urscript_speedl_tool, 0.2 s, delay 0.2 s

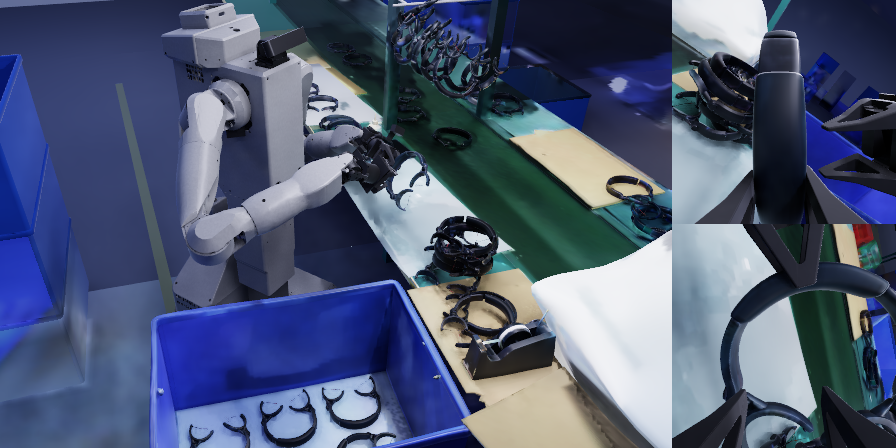R 165 913 1583, 63 51 58, 63 -78 -1, 46. L 190 918 1679, 39 0 -92, -75 -57 -32, 29. Camera 1128, 0 56 83, 100 0 0

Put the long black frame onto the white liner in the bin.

speedl(in_tool([0.011, 0.156, 0.043, -0.08, -0.25, 0.12]), a=5) # right
rq_move(121) # right
speedl(in_tool([0.000, 0.000, 0.000, 0.00, 0.00, 0.00]), a=5) # left
rq_move(255) # left
